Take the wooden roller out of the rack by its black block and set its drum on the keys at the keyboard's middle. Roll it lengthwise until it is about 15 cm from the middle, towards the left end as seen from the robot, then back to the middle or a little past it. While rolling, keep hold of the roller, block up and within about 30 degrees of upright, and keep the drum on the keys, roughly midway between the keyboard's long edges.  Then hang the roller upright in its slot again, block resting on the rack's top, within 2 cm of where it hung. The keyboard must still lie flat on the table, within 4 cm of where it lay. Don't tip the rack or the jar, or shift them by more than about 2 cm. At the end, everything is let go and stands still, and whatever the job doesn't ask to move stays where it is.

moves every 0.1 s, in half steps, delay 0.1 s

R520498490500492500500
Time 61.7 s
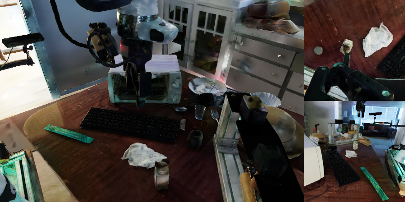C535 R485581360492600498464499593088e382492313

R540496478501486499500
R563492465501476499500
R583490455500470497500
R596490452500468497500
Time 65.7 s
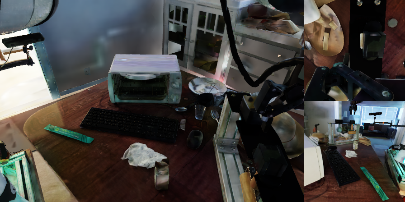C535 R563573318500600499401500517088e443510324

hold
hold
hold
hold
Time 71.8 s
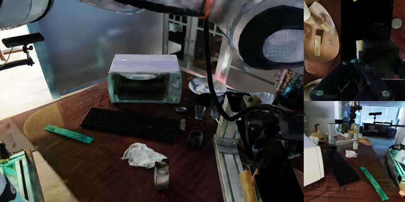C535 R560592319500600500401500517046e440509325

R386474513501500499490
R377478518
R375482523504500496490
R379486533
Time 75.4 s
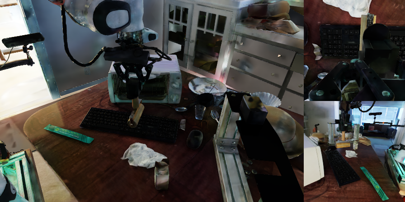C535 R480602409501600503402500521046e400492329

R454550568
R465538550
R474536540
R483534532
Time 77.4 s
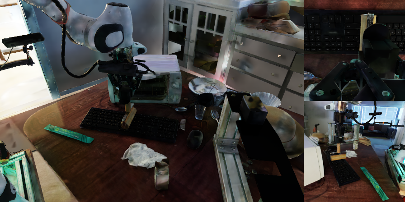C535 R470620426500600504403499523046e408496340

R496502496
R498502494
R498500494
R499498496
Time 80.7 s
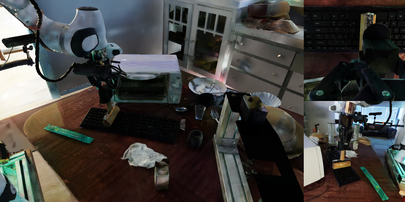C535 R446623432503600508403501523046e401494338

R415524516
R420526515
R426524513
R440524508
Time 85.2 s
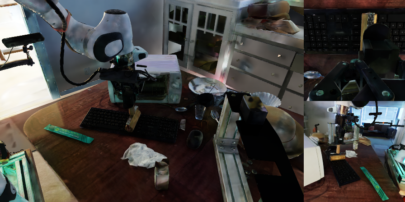C535 R474624424506599508403503525046e409496339

R518420466
R526418450
R532424440501496504490
R534432433500494506490
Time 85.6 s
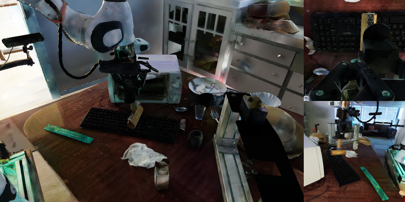C535 R476615420507599508404505526046e404494334

R534440430500494506490
R534444430501494504490
R534446433502494506490
R532448431502492506490
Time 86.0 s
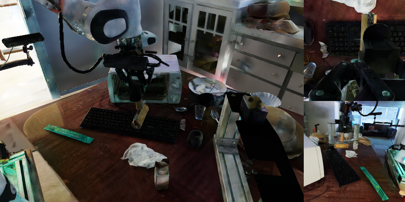C535 R483605409507599507404505526046e399492328

R532450431502492506490
R534452430502492506490
R535454431502494506490
R538458431502494506490
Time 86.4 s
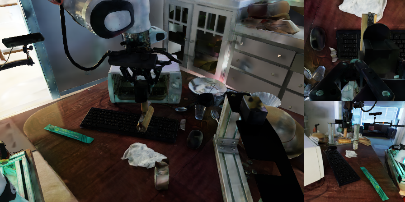C535 R490597396506600507403504525046e396491323

R541458432502494506490
R544462432502492506490
R545464433504492504490
R546468432504492504490
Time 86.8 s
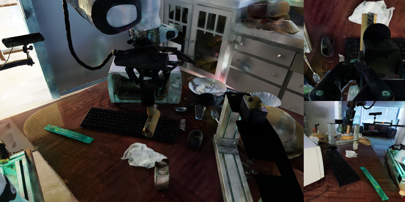C535 R496592384506600507403504525046e394491320

R546470432502492506490
R548474431502492506490
R551476431501492504490
R552480429503492503490
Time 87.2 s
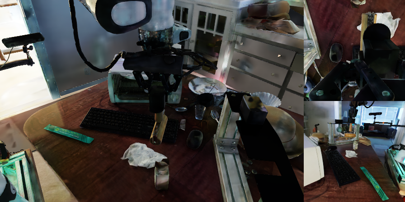C535 R502589372505600507403503524046e394491318

R552484429501492504490
R554490428501492504490
R558494427501492504490
R561498427501492504490
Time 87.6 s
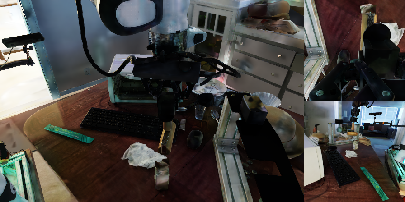C535 R508587361505600507403503523046e394491317

R564498427501492504490
R562500429501492504490
R564498430501492504490
R564498430502492506490
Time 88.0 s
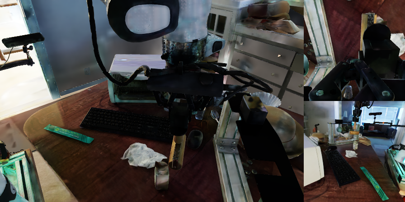C535 R515587346505600507402503522046e398492317

R566498430502492506490
R566500430502492506490
R569500430502492506490
R575506436502492506490
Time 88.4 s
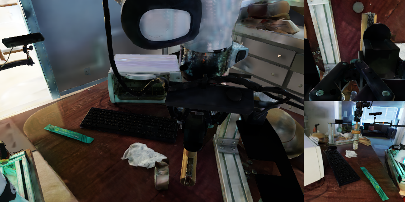C535 R522587334504600507402502521046e404492318

R577508445504492504490
R566508466503494503490
R564512478503494503490
R562514488503494503490
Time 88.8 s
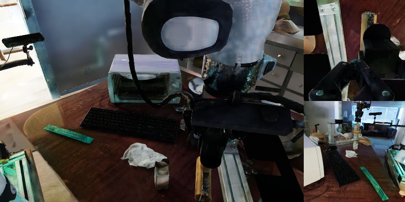C535 R529587325503600507402502520046e410494319

R560514492504494504490
R554512492504494504490
R546510494504494504490
R541510498503494503490
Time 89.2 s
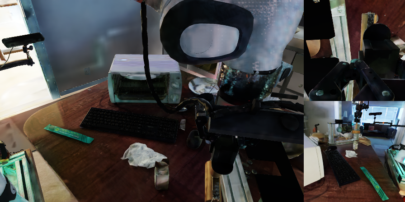C535 R536589322503600506402501520046e417496320

R538508501504494502490
R537508502504494502490
R537508502505494503490
R535510501505494503490
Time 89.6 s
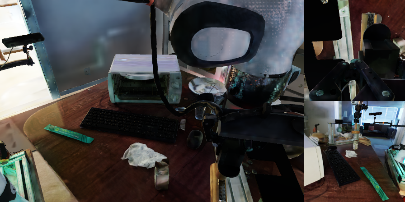C535 R539590322503600506402502520046e420497321

R534510502504494502490
R527508503504494502490
R521506505504494502490
R518504505504494502490
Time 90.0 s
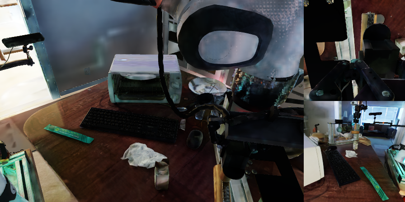C535 R541591321503600506402501520046e422498322

R518502505504494502490
R517502507504494502490
R514504504504496502490
R510504502
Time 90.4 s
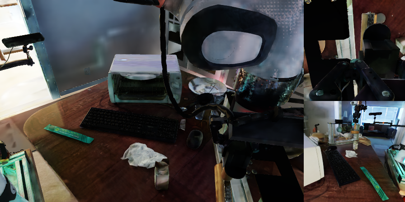C535 R543591321502600507402501518046e423498322

R506502500
R501500501
hold
R497498503
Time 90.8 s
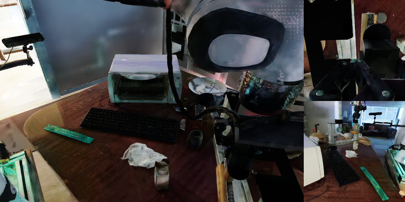C535 R544592321502600508402500517046e425499322

R497498503
R497498503
hold
hold
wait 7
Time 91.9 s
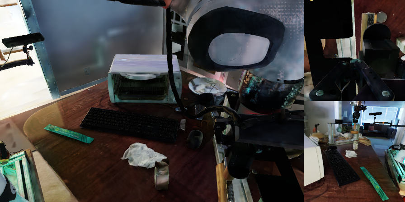C535 R544592322502600508401500517046e425499322

hold
R497502500
R497502500
R501504499
R509504498
R511504498
R519504497
R524504497
R527504497
R533506498
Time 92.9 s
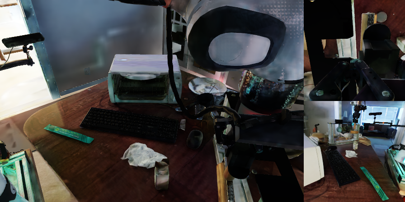C535 R544591321502600509402500518046e425499322

R534506496
R534508496
R536508495
R539508495
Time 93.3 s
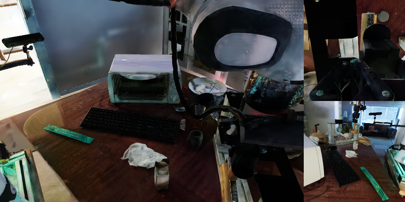C535 R546591321502600509402501518046e427500323

R536506495
R537506496
R537506496
R536508495
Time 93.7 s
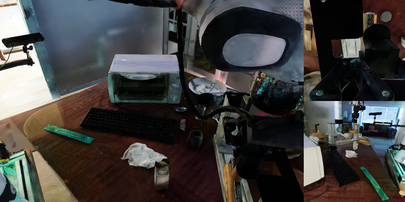C535 R549591321502600509402500519046e430501323

R536508495
R539508495
R536508495
R537508496
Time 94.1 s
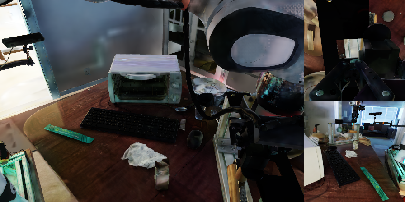C535 R551591321502600508402500519046e432503323

R537508496
R536508495
R536508495497496503490
R537508494496496501490
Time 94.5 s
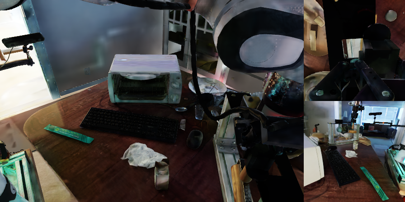C535 R554592320502600508402500520046e434504324

R537508496496496501490
R537510496496496501490
R536510495496496501490
R536510495496496501490
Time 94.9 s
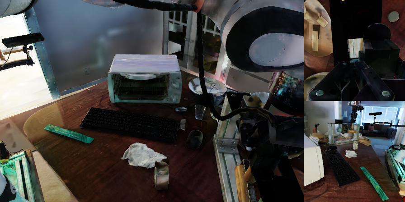C535 R557592320501600507402500519046e437506324

R533514495496496501490
R531518496494496502490
R529520496493496501490
R526524496493496501490
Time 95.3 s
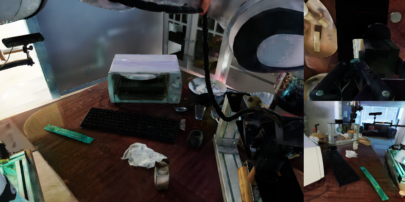C535 R559592320501600507402500519046e439508324

R522526494494496500490
R519524494494498500490
R520524493494498500490
R520526493496498498490
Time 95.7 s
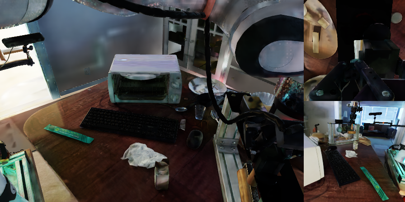C535 R559595320500600506402499519046e441509325

R520526493496498498490
R520526493496498498490
R520526493496498498490
R520526493496498498490
R520526493496498498490
R500500500500500500490
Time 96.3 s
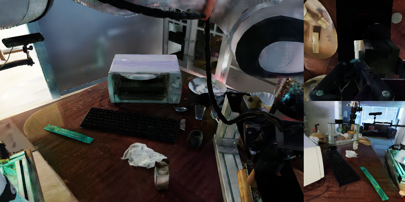C535 R560595320500600506402499519046e441509325

R500500500
R496498501
R496498501
R496498501500500500521
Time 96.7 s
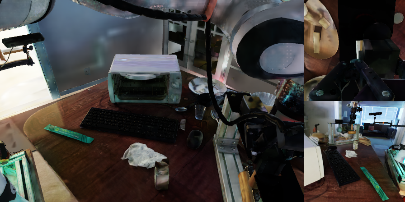C535 R560595320500600506402499519046e441510325

R496498501500500500521
R496498501500500500521
R496496501500500500513
R496494501
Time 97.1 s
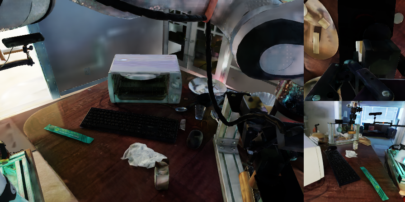C535 R560596320500600506402499519064e442510325

R496494501
R496494501
R496494501
R496494501
R496494501
R496496501
R496498501
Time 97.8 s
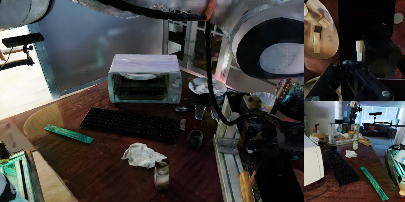C535 R560595320500600506402499519066e441509325

R496478501500500500506
R496458501500500500506
R494426500500500503514
R494400500500500503509
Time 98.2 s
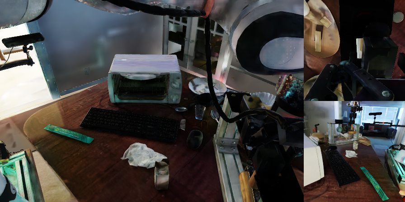C535 R560592320501600506402500519073e440509325

R499396496498500504513
R502404493497502503506
R503440492497502503505
R503472492
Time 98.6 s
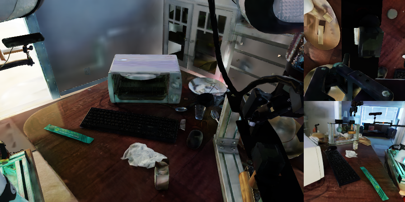C535 R559578321501600507402500518088e438507324

R503496492496502504500
R502504493497502505500
R503504495497502505500
R503504495496502504500
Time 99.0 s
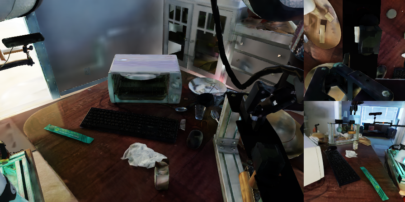C535 R559575321502600507402500518088e438507324

R507504493
R507504496
R506502498
R504500499
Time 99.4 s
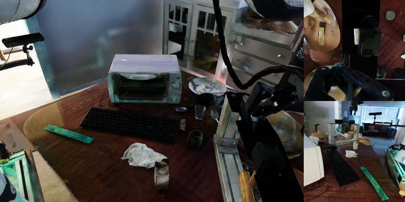C535 R559575320500600506402499518088e439508324

hold
hold
hold
hold
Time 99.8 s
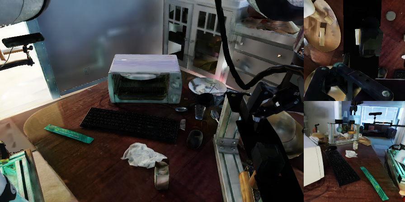C535 R560575320500600505402499519088e440508324

hold
hold
hold
hold
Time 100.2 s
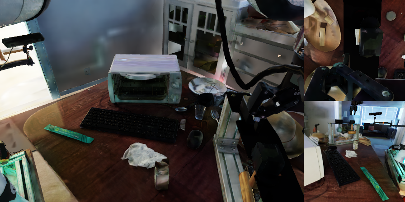C535 R560575320500600505402499519088e440508324

hold
hold
hold
hold
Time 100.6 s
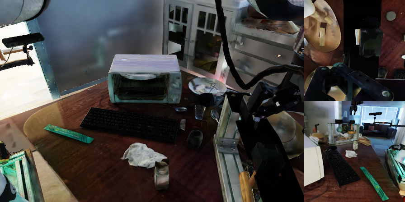C535 R560575320500600505402499519088e440508324

hold
hold
hold
hold
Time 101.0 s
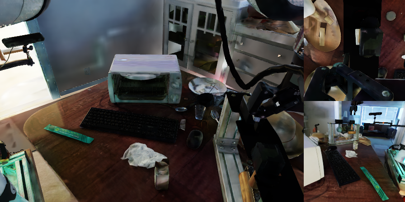C535 R560575320500600505402499519088e440508324

done
